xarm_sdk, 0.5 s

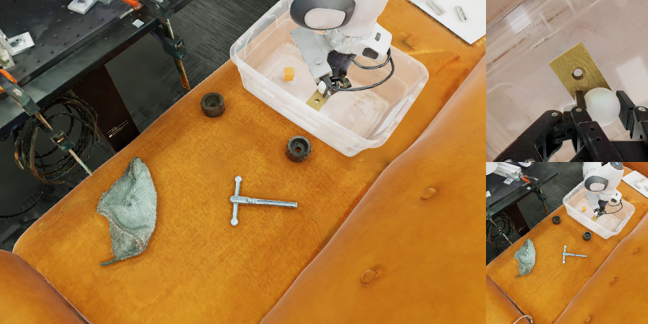R 418 417 40, -5 0 -100, -86 50 4, 35. Camera 626 -137 729, -29 33 -90, 75 66 0
arm.set_servo_cartesian([418.4, 417.1, 39.7, 177.6, -1.1, -120.2])
arm.set_gripper_position(346)

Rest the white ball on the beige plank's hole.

arm.set_servo_cartesian([422.1, 421.9, 37.0, 177.6, -0.4, -120.3])
arm.set_gripper_position(239)
